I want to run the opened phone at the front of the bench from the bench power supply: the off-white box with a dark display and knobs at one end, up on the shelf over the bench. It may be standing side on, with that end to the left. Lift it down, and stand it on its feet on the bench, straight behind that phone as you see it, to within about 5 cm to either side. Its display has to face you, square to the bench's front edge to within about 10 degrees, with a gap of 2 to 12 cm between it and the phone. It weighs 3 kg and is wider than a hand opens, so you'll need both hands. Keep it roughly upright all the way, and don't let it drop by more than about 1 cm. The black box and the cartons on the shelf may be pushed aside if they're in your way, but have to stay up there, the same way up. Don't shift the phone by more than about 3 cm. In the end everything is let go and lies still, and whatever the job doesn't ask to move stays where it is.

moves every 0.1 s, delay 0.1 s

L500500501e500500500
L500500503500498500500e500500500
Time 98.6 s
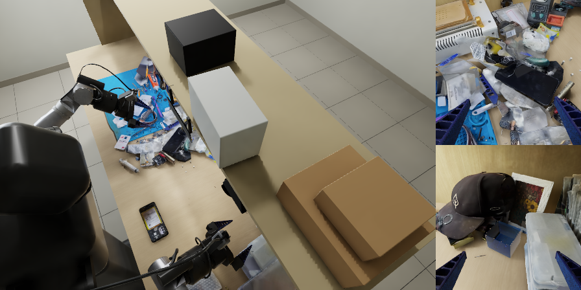C556 R522718303577529558560500420103e419706221 L422715431580558512513502401104e325686376

L500500506500496499500e500501499
L500500508499494499500e500501498
L498501510498492499500e500501498
L499500513499491498500e500502497
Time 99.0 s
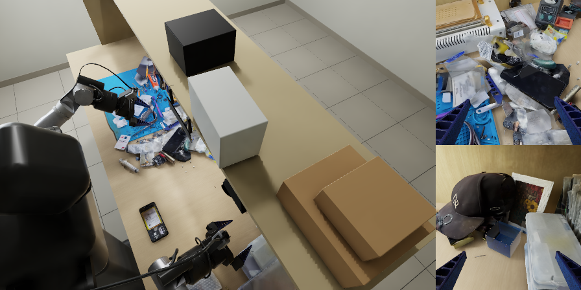C556 R522718303577529558560500420103e419706221 L422715435580558517520500402104e325686375

L498500515499489498500e500502496
L498499517499488497500e500502496
L498497518499487496500e500503496
L497495519499486495500e500503495
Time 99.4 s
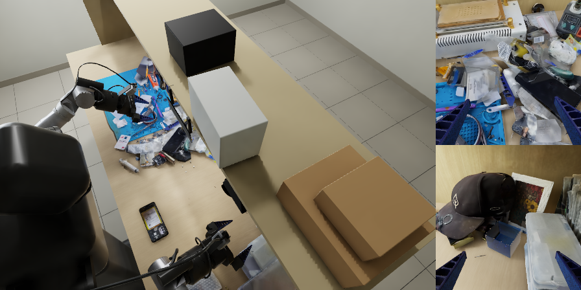C556 R522718303577529558560500420103e419706221 L421714442578555530537498407104e324687374

L496493520499486493500e499503495
L496492521499485492500e499503494
L495490521499485492500e500503494
L496486520500486490500e500504494
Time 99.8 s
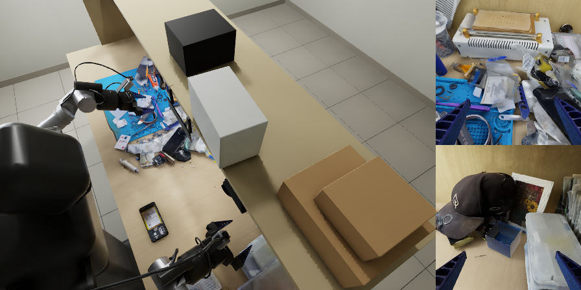C556 R522718303577529558560500420103e419706221 L419711451575548546556492418104e324688372

L495483520501485488500e499504493
L495481518501486487500e499504492
L496478515501487486500e500504493
L496476513502488485500e500504492
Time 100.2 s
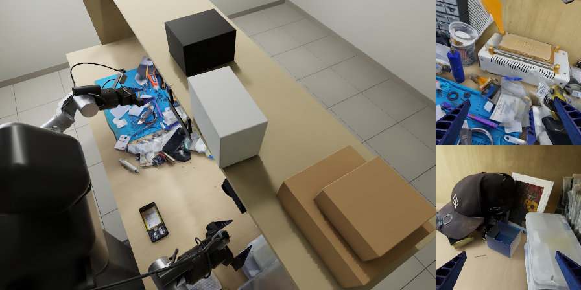C556 R522718303577529558560500420103e419706221 L417703460570534563570481432104e324690369

L497474510502490484500e500504492
L497472507502492483500e500503492
L499469504503494482500e500503492
L500468500503496482500e500504491
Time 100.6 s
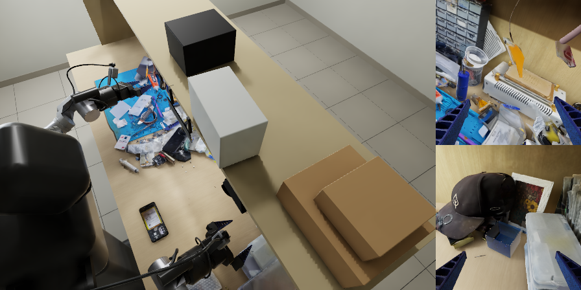C556 R522718303577529558560500420103e419706221 L415690465566514574573464441104e324691366

L501467495503497482500e500504491
L502467491503499481500e500503491
L504468487504502481500e500503491
L505470484503504483500e500503491
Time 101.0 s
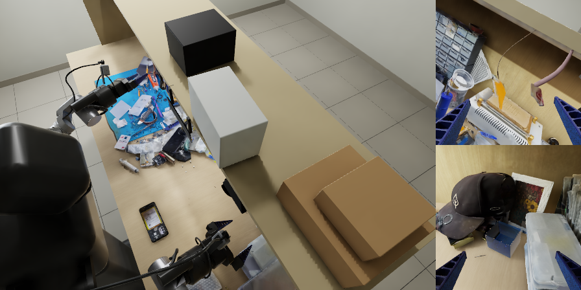C556 R522718303577529558560500420103e419706221 L416676463565492576562448441104e325693362

L507471480502506484500e500503491
L508471476503507484500e500503491
L509474473502509485500e500503491
L510477470501511487500e500502492
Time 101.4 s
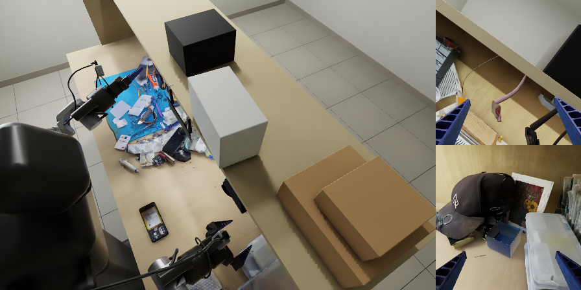C556 R522718303577529558560500420103e419706221 L418663454567473569542437434104e325694359

L510479469501512488500e500502492
L511483468500513489500e501503492
L512486467500513491500e502504491
L513489466500513493500e502504491
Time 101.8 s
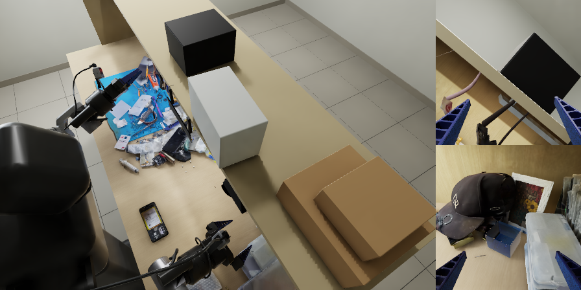C556 R522718303577529558560500420103e419706221 L423655441573460556518432428104e325695356

L513492465499514494500e502503492
L512495466498514495500e501502492
L511497467497514497500e501502493
L511499468497513498500e501501493
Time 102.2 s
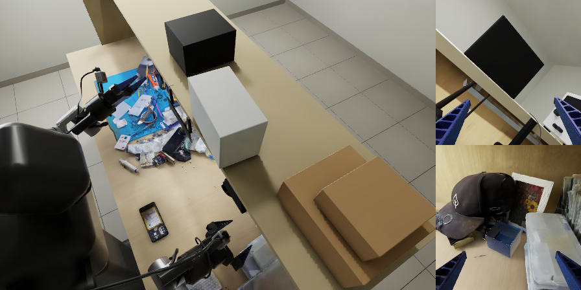C556 R522718303577529558560500420103e419706221 L428652427579455541497430429104e325696353

L509500471498512499500e500501494
L509503472497512500500e501501494
L508504475497510500500e501501494
L507505478497509500500e501501495
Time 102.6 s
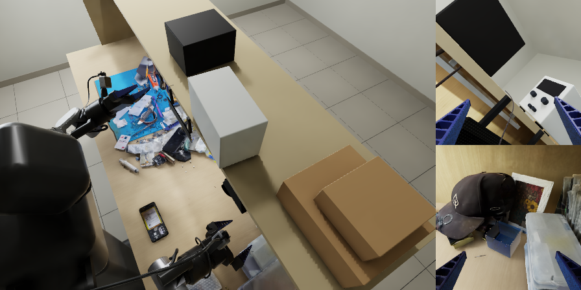C556 R522718303577529558560500420103e419706221 L432652415585455528484427433104e326697351

L507506480497508501500e501501496
L505505483497507502500e500501496
L504504485498506501500e500501497
L503503489499504501500e500501497
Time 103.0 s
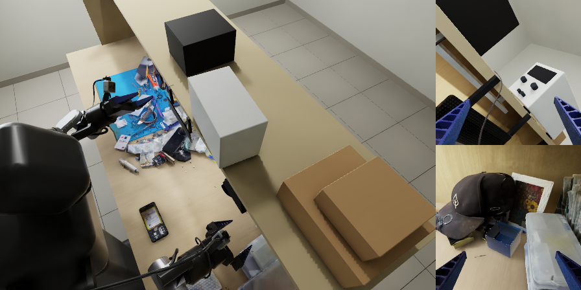C556 R522718303577529558560500420103e419706221 L435654407588458520478424439104e326697349

L503503492498503501500e500500498
L501502495e500500499
L500501497e500500499
hold
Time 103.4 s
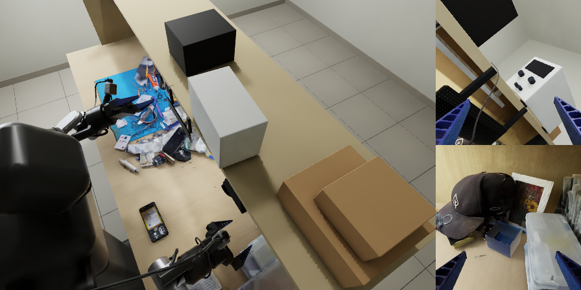C556 R522718303577529558560500420103e419706221 L436655404590459518477423441104e326697348

hold
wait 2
R501499499e500500500
R504496496501502499500e499500500
R508492492503504498500e498499499
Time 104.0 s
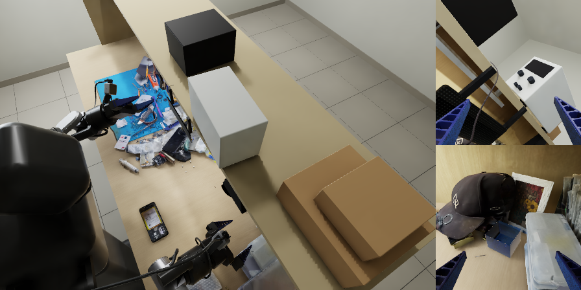C556 R522718302577528557560500420103e419706221 L436655404589459518477423441104e326697348

R510487489505506497500e497499498
R512484485506507496500e496499498
R513479483507508494500e496498497
R514476480509509493500e495498497
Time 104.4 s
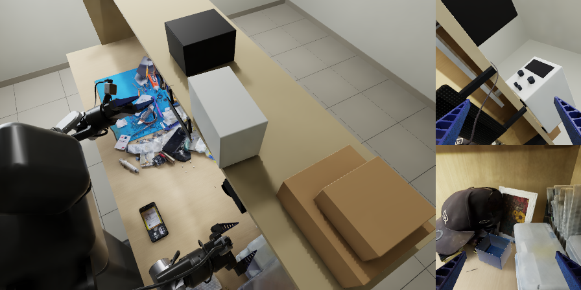C556 R527712297583520552552504415103e418706220 L436655404589459518477423441104e326697348

R513473480510507493500e495498497
R512470479510507492500e494498497
R509467479510506491500e494498497
R505466482511504490500e493497497
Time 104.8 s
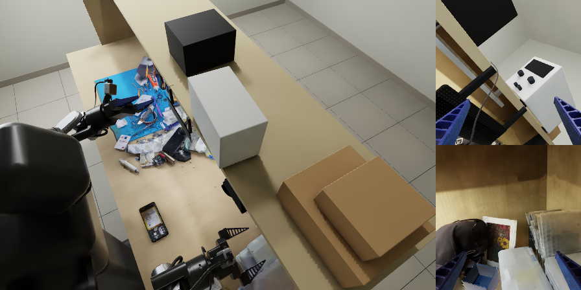C556 R532699289590503544544512411103e416705219 L436655404589459518477423441104e326697348

R502465484511503490500e493497496
R498467488510500490500e493497496
R494467491509498490500e493497496
R491471494508497491500e492497496
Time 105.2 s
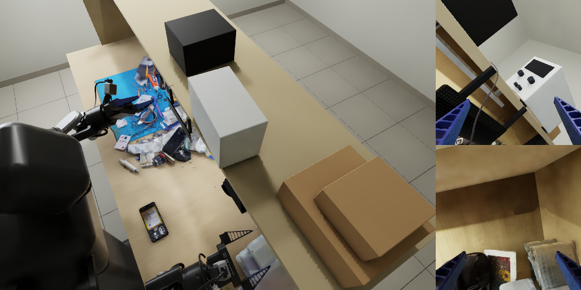C556 R532684284589482541544520413103e413704218 L436655404589459518477423441104e326697348

R488474499507494492500e492497497
R486480502505492494500e493497496
R485484504503492495500e493496496
R483489507502491497500e493496496
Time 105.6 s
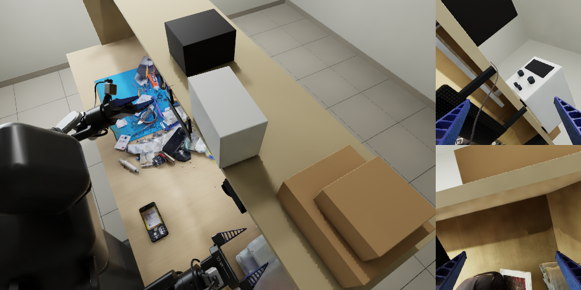C556 R527674284583469547555523419103e410703216 L436655404589459518477423441104e326697348

R483495510501490499500e493496497
R483501511500490500500e493497499
R484505510499490502500e493497499
R485509509498491503500e493497498
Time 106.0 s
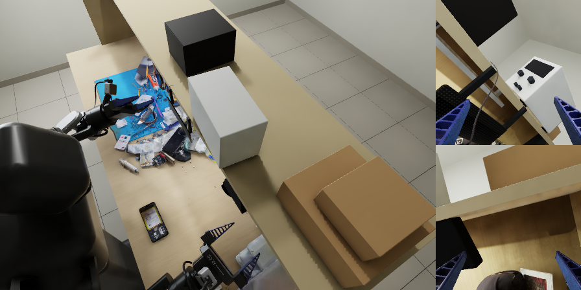C556 R520673289574467558566524429103e408701215 L436655404589459518477423441104e326697348

R487511508496492503500e494497498
R489514507497493505500e495497498
R491514504497495505500e495497498
R492513504497495505500e496498498
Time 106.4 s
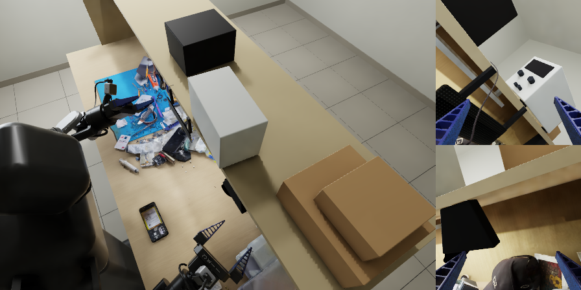C556 R515678292569474568573525436103e406700214 L436655404589459518477423441104e326697348

R493510503497496504500e497498499
R495508501498498502500e497499499
R497505500499499501500e498499499
R499503500e499500500
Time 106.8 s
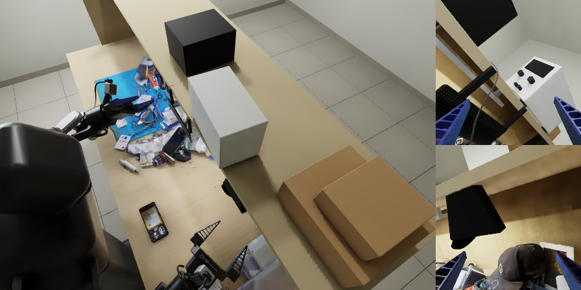C556 R512681293566479572574527439103e405699213 L436655404589459518477423441104e326697348

hold
hold
hold
hold
R499497503498496501460 L503497496505503503460
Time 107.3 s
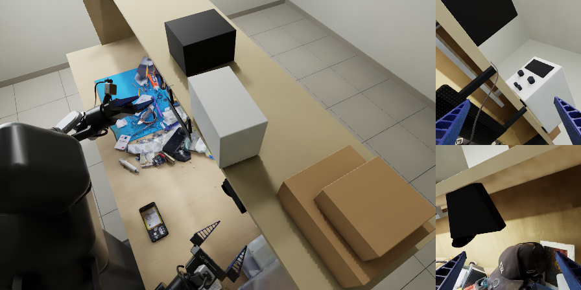C556 R512682293566480572575527439103e405699213 L436655404589459518477423441104e326697349

R498493507495491501460 L505494491510506505460
R499491506496492499460 L504494493510505504460
R498492507496493499460 L505494493510505503460
R497492508495491500460 L506493491512507504460
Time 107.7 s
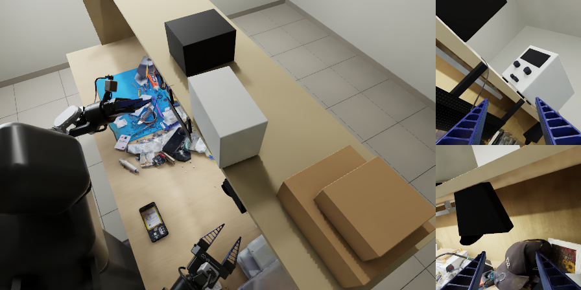C556 R511680295559485579580525445051e412696206 L437654400592462507476429434052e324695355

R498492507496492499460 L504494493510505503460
R499492506497492499473 L504494494510505503471
R498491507496490499490 L505493491512507503488
R499492505496493499500 L504493494510505502500
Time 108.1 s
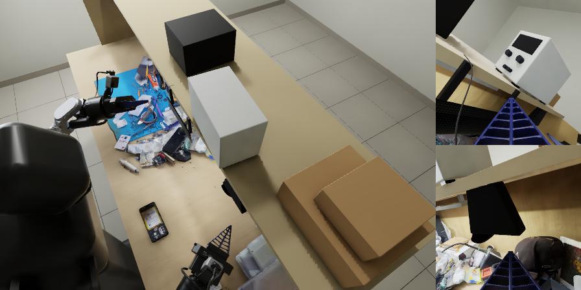C556 R510677298548490587586522455000e421692200 L439651396594467493473438426000e324692363

R499493506496493499500 L504494494510505501500
R497491508495490499500 L506493491513507501500
R499492506497493499500 L504493494510505501500
R499492506497493498500 L504493495510504501500
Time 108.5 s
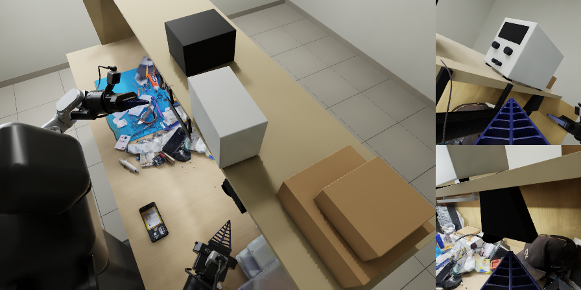C556 R509674301538495593591519464000e431689197 L441649393594471480467450420000e326690372

R497490508496491499500 L506493492512506501500
R500490505497493498500 L505494494509505500500
R499491505496493498500 L505494495509505500500
R497489507495492499500 L506493493511506501500
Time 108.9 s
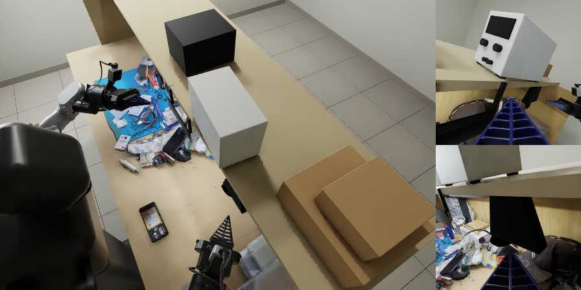C556 R508671303527499596595516473000e439685196 L443647390592476469461460417000e328687379

R497487507496493498500 L506492494511505501500
R497488507497494498500 L506493495510505500500
R497488507496494498500 L506494495509505500500
R497487507496493498500 L506494495509505501500
